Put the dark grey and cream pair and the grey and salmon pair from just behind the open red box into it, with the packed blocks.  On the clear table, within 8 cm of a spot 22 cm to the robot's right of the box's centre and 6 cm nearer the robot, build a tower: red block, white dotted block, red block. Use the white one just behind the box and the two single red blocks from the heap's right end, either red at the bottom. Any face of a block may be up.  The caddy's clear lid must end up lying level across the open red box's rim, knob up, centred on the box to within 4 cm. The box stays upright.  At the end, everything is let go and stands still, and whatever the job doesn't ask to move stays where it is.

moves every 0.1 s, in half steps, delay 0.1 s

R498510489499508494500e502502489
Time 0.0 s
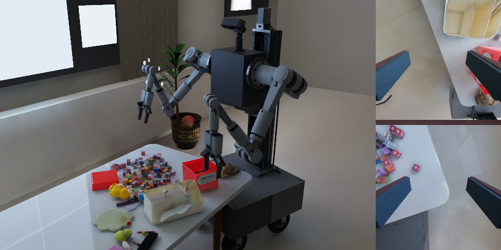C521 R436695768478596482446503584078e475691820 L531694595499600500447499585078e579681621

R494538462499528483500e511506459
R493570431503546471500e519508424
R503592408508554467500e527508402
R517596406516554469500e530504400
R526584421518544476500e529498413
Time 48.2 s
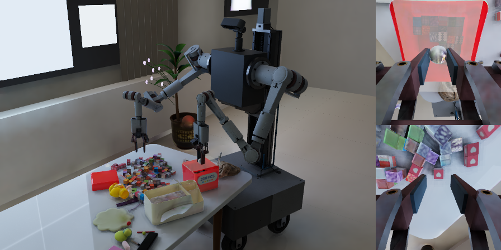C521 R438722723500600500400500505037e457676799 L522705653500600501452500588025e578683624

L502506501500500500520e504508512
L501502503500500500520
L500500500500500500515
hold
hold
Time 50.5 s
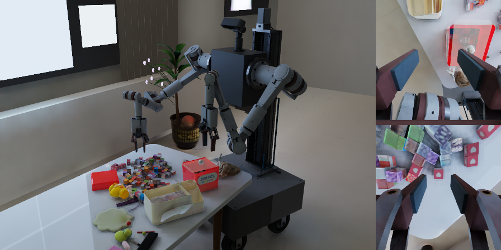C521 R438722722500600500400500505037e457677799 L529676628500600500452500588058e563674631

R501528503
R501528506
R502528504
R501524503
R501524503
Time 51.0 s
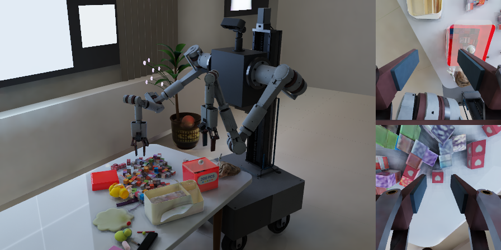C521 R438728723500600499400500505037e459679802 L529676628500600500452500588058e563674631

R501526503
R502526501
R502520501
R500512500
R500506500500500500479
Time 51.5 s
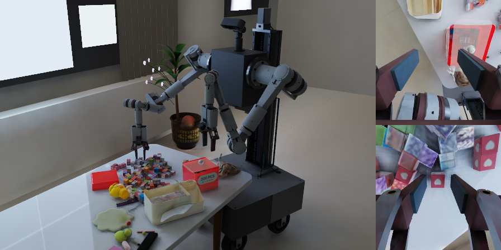C521 R437733723500600500400500505037e460680803 L529676628500600500452500588058e563674631

R500502500500500500479
R500502500500500500486
hold
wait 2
R502472501
R500446500
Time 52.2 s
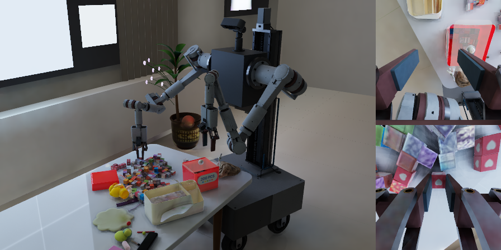C521 R438733724500600501400500505019e459679802 L529676628500600500452500588058e563674631

R505428496500498500500
R512416496500496500500
R524434489497492501500
R535456487497488501500
R523480491500492500500
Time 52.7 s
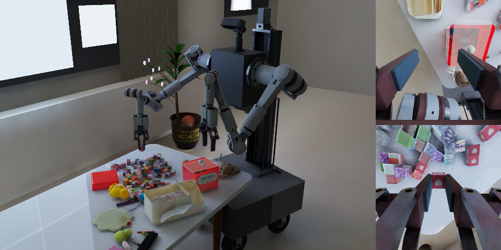C521 R441717723500600500400500501019e456676799 L529676628500600500452500588058e563674631

R505494496
hold
Re507506497
Re507506497
hold
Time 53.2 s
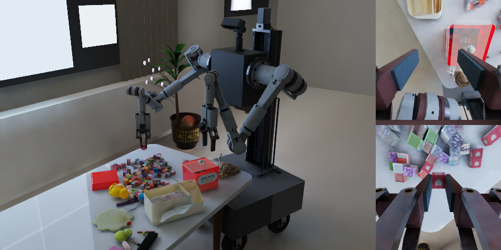C521 R443715722500600500400500498019e458676796 L529676628500600500452500588058e563674631

hold
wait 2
R535506487500490500500e513510487
R621516458503466499500e547526454
R715520434503440499500e585540420
R763510433500428500500e610542407
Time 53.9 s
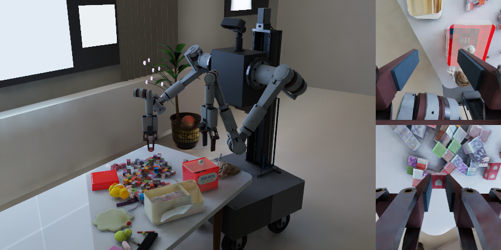C521 R460717717500600501402500482019e463679791 L529676628500600500452500588058e563674631

R747496450497434498500e610534417
R667488472497454498500e577518446
R568492488498482499500e533506476
R514498497
hold
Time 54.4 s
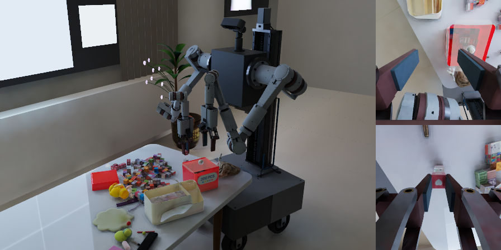C521 R502717708500600500417500444019e482685776 L529676628500600500452500588058e563674631

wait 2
R500512500
R503524499
R503528499
R503526499
R501520503
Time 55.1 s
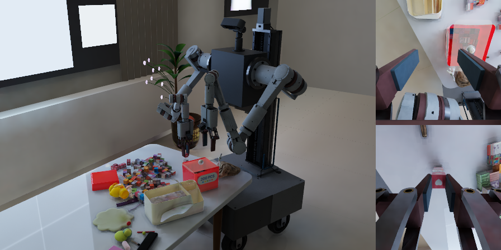C521 R503721707500600499417500445019e483686778 L529676628500600500452500588058e563674631

R499516502
R500510500500500500519
R500504500500500500519
R499500502500500500514
hold
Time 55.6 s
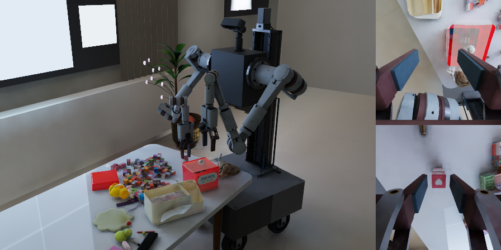C521 R502724707500600500417500445037e483687779 L529676628500600500452500588058e563674631

hold
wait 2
R500472500
R500444500
R475428512499500502516
R451424527499500502516
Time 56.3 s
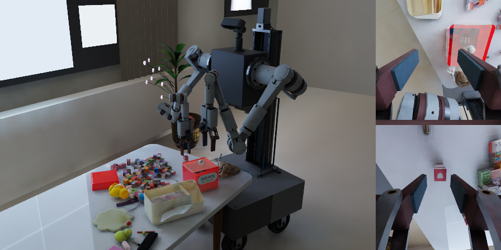C521 R502717709500600501417501444039e481685777 L529676628500600500452500588058e563674631

R432428537498500499511
R426434542
R423440543
R426442542
R441452535
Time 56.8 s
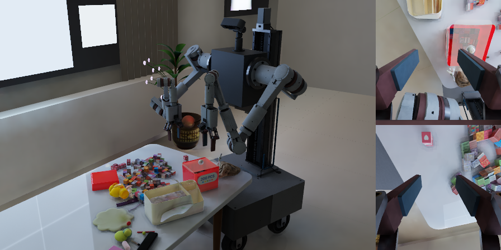C521 R485699719501600500417501444052e470679779 L529676628500600500452500588058e563674631

R453462527
R475480512
R492494502
hold
hold
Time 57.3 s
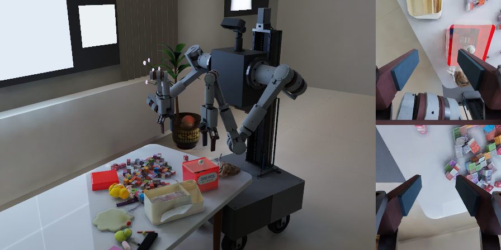C521 R477693724501600500417500445052e464675781 L529676628500600500452500588058e563674631

hold
hold
hold
hold
hold
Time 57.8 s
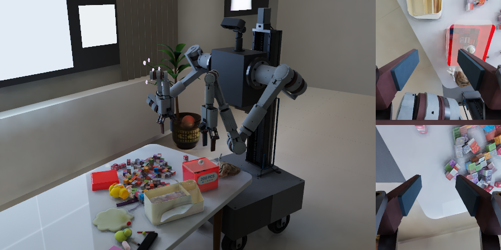C521 R477693724500600500417500445052e464675781 L529676628500600500452500588058e563674631

hold
hold
hold
hold
hold
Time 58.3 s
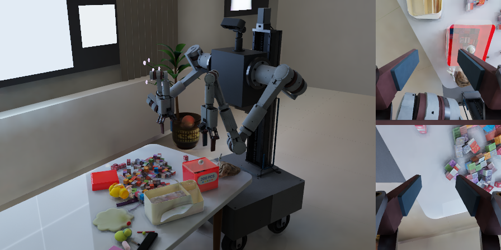C521 R477693724500600500417500445052e464675781 L529676628500600500452500588058e563674631

done
